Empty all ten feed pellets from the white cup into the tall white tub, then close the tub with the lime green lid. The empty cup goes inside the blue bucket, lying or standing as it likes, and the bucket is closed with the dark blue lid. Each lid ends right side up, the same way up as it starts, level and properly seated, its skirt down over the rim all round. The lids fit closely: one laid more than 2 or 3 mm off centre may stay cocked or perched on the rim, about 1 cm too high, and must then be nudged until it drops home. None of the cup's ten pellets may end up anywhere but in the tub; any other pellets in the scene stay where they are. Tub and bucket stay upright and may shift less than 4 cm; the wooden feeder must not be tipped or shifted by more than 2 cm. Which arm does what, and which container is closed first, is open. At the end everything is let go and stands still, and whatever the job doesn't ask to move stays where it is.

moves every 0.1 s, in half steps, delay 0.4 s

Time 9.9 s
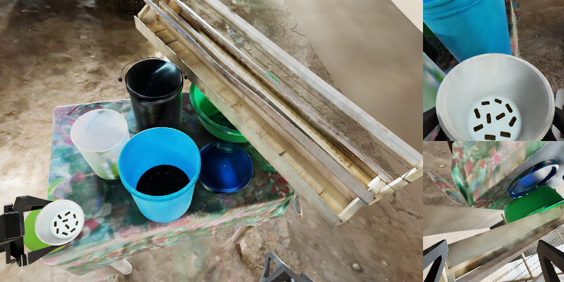C556 R555641270503563578416459536089e584667173 L442638289580545539528528408076e384664199

L496480570511506515500
L492490571509504511500
L491488575513502511500
L493488575513502513500
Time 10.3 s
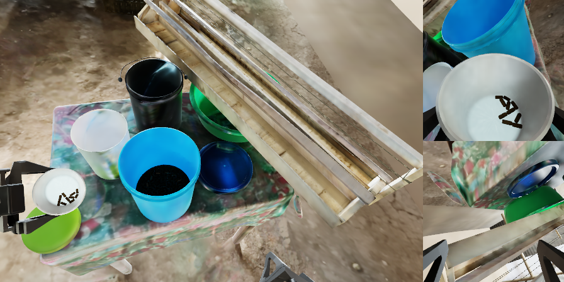C556 R555641270503563578416459536089e584667173 L443623300575552542517546413076e381648210

L491488575511502513500
L495490546506500508500
L495490546508500507500
L492490561511502509500
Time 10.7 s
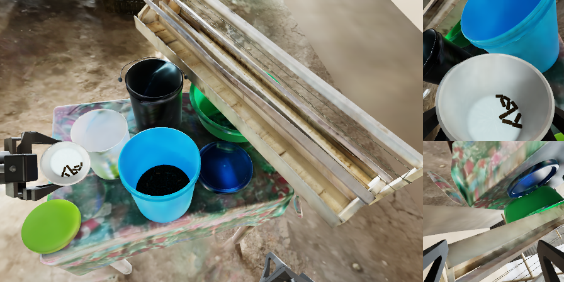C556 R555641270503563578416459536089e584667173 L442621314572554543510553416076e381638217

L487492579511502513500
L495496546507502510500
L497496546506502508500
L492498561509502509500
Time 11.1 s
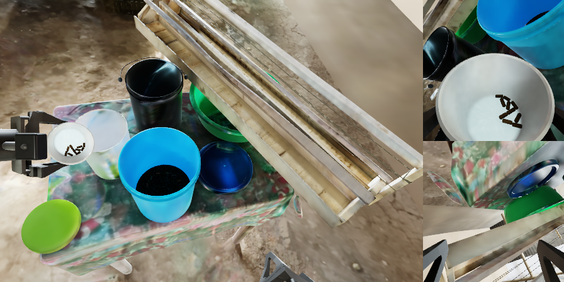C556 R555641270503563578416459536089e584667173 L441619325569556546506559419076e383629223

L489498577509500511500
L501500546504502508500
L500500538504502506500
L495498542504502506500e528496536
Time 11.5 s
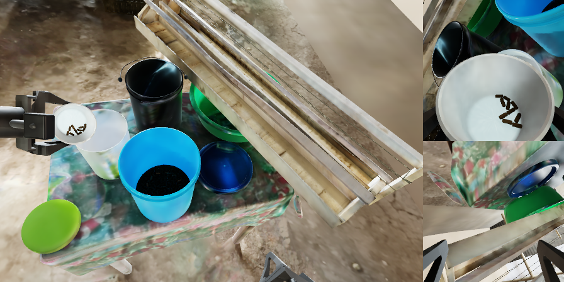C556 R555641270503563578416459536089e584667173 L440617334567557548500564423076e387622228

L489500547504500506500
L500508534502504506500
L501508524500504506500
L495506520
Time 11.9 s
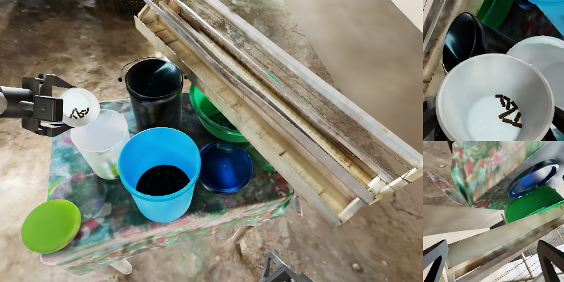C556 R555641270503563578416459536089e584667173 L438615347563558551496568427076e394615237

L495506516500500504500
L497506514
L495504514500502504500
L493504514
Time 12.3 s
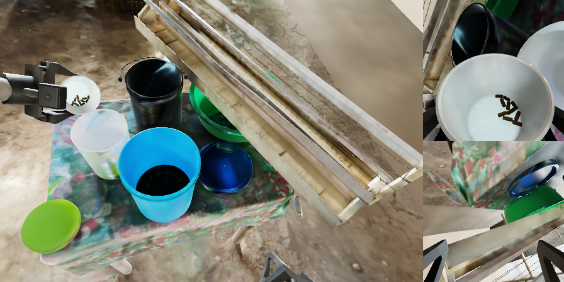C556 R555641270503563578416459536089e584667173 L438614353562558552493570429076e398615242

L495506514500502504500
L499508508
L498508502
L496506500
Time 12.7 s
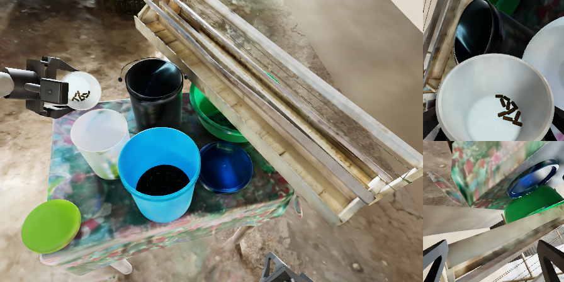C556 R555641270503563578416459536089e584667173 L437614357562559553492571430076e402614246

L496506500
L496506498
L496506498
L496504498
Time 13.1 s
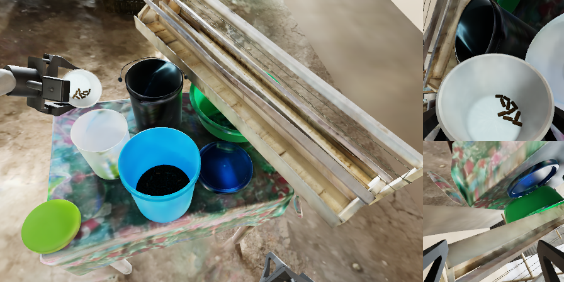C556 R555641270503563578416459536089e584667173 L437614358561559553490572431076e403614247

L498504500
hold
hold
hold
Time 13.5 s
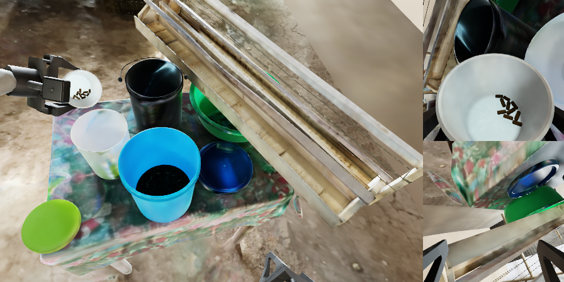C556 R555641270503563578416459536089e584667173 L437614358561559552490571431076e403614248

hold
hold
hold
L500500498504500504500
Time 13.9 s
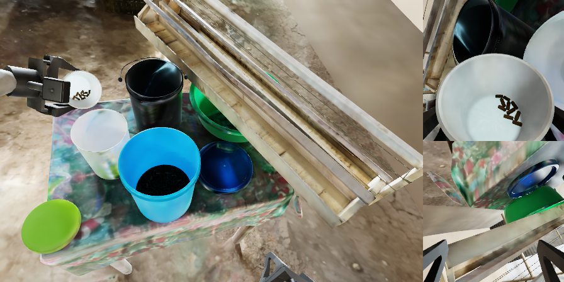C556 R555641270503563578416459536089e584667173 L437615358561560552490571430076e403615248

L502502498508502507500
L506506500517506515500
L510504497523508521500
L512502495528508524500
L510500493528510526500
L509496491530510526500
L511492491530510526500
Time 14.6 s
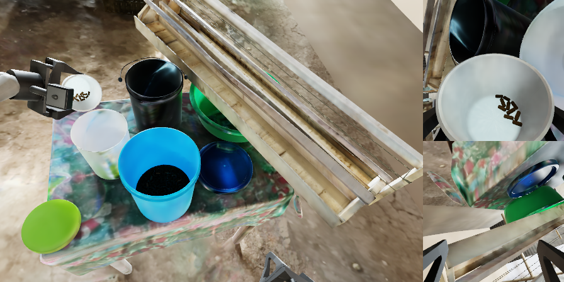C556 R555641270503563578416459536089e584667173 L436617359558561554484573434076e403615247

L513490491530510526500
L511488491530510526500
L513488489528510524500
L513490489525510522500
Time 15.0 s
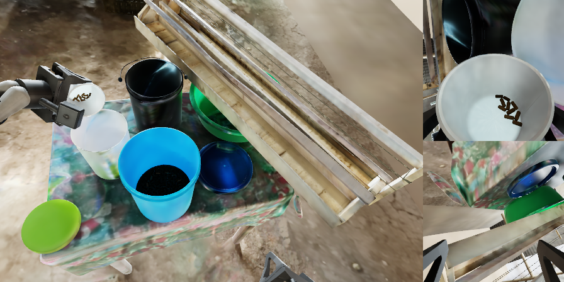C556 R555641270503563578416459536089e584667173 L438620358549562562466579448076e400615244

L511488489523508521500
L511488489521508519500
L511488489523508519500
L511488491523508519500
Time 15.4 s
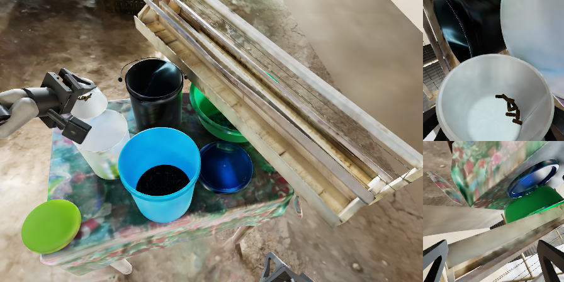C556 R555641270503563578416459536089e584667173 L439620356541558570446577467076e397615240

L509488489523508519500
L509486489523508519500
L511488489523508519500
L509488489523508519500
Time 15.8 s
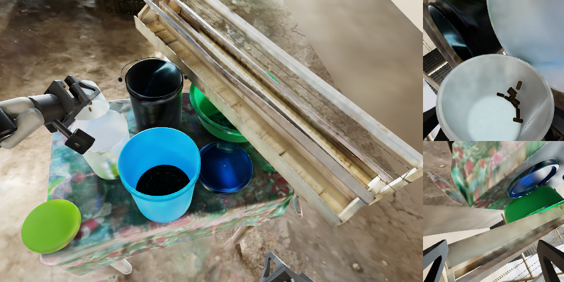C556 R555641270503563578416459536089e584667173 L441620354536554576433572481076e395617238

L509490491519506515500
L506492494513504509500
L506494496506504504500
L506494498
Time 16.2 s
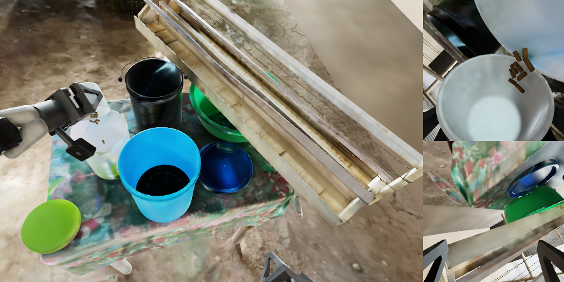C556 R555641270503563578416459536089e584667173 L442618352532548582422562494076e393618236

L506494498
L508496498
L506496498
L504496498
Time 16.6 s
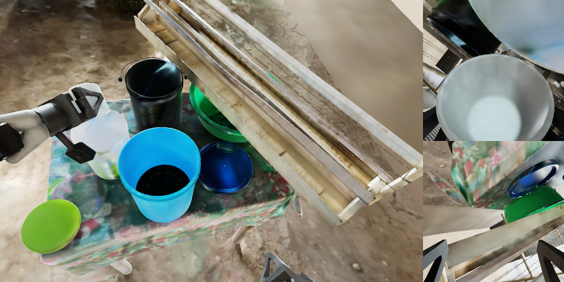C556 R555641270503563578416459536089e584667173 L442618352531545584418558499076e392619235

L504498498
hold
hold
hold
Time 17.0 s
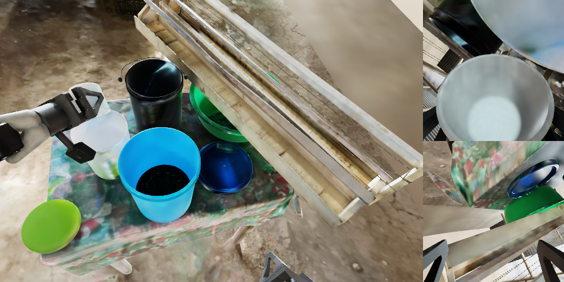C556 R555641270503563578416459536089e584667173 L443617352532544584419558500076e392619235

hold
R498502504498502500500 L502494500496498498500
R497502510496502502500 L502490498492496497500
R495506520492504504500 L502480498480490493500
R492510529488508505500e520486539 L502470498470488494500
R489512541484510505491e527472550 L504460496466486494500
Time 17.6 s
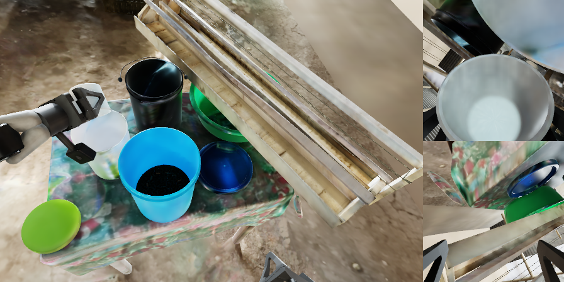C556 R555641270503563578416459536089e584667173 L443617351532544584418558501076e392619235

R483510547484510505491 L508458494466486494500
R483512549482512507489 L517468489466486494500
R485516551478512507495 L525476484466486494500
R485512551480512507491 L540490473463486492500
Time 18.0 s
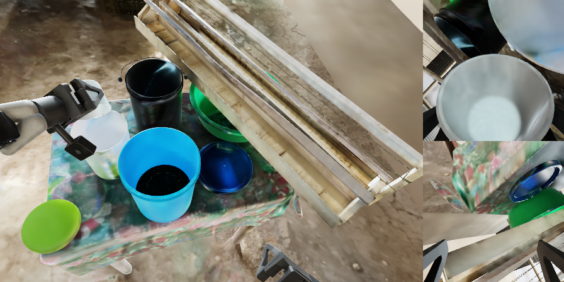C556 R554643274502568573420457543087e587664178 L444614350531555578423562487076e395614236

R485512551480512507494 L546496467463484492500
R485512551480512507491 L552502463463486492500
R485512553480512507495 L554504461463486492500
R483512551480512507491 L556506460464486494500
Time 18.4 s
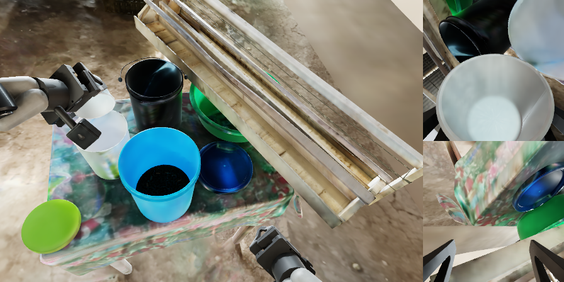C556 R551646284504577563427459555072e592654188 L448608347529571564429561465076e402604239

R483512551480512507494 L556508458464486494500
R483510551483512509491 L560508458463486492500
R481512551481512509495 L558506458461486492500
R479512553481512509492 L560504458461488492500
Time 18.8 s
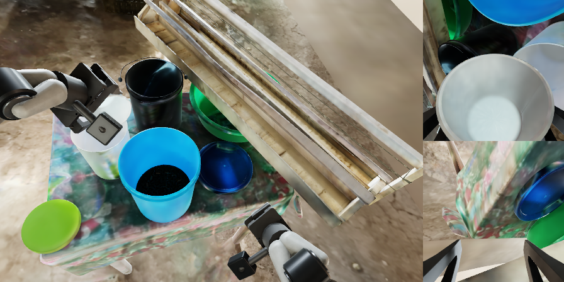C556 R548649295504586551435463566061e594643200 L459608340529582548438555444076e408598240

R479512553483510509495 L560502458463488492500
R479514551483510509494 L558500458465488492500
R483516549483512509500e471444552 L556500458465488492500
R486510533490508505500e478454531 L536498474478492497500
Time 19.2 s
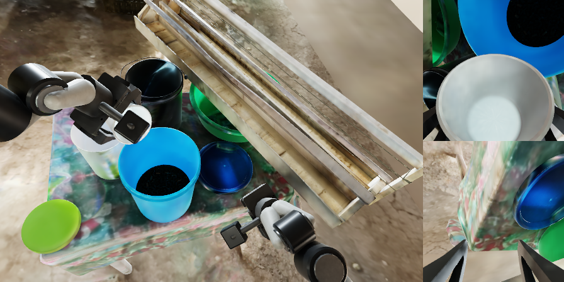C556 R546652305502592538444470577049e592632211 L470610332531591528448541425076e415594241

R486504529492506504500 L529502478480494497500
R484502533492506506500 L529506476476492494500
R492512535490508505500 L529508476476492494500
R492518525490506505500 L523510481480494495500
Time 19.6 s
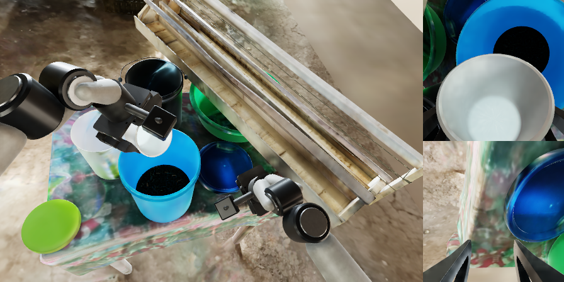C556 R543657314499597525452477585042e587623222 L481611325536593509457525413076e422591243

R493514520492504504500 L519510485482494497500
R495512516496504502500e485478515 L515510489484494497500
R495510512496504502500e485476511 L511510489486496497500
R495502512 L509510489486496497500
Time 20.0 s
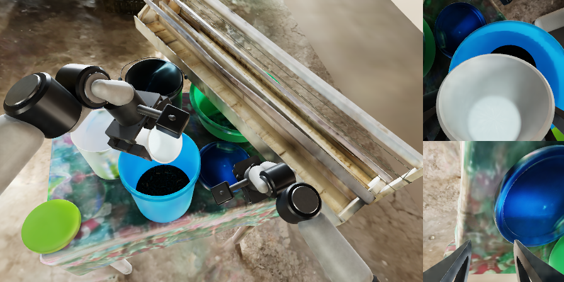C556 R541657319497598521456480588042e583618227 L486612321539592500462516409076e425590244

R491496509 L506506494490498499500
R497498510500502502500 L506506494490498499500
R497500510496502502500 L507506492488498497500
R497502510e489484509 L507506492488498497500
